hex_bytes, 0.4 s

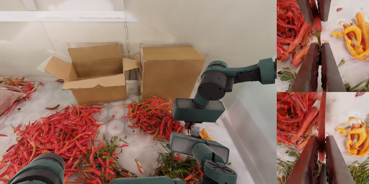R 200 484 278, 0 100 0, 100 0 -7, 7. L 192 494 232, 16 78 61, 97 0 -25, 2. Base. Camera 559, -1 71 70, 100 1 0

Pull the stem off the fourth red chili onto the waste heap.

7E87F88068067F3809F447778127B67F57F680BFFF800800800
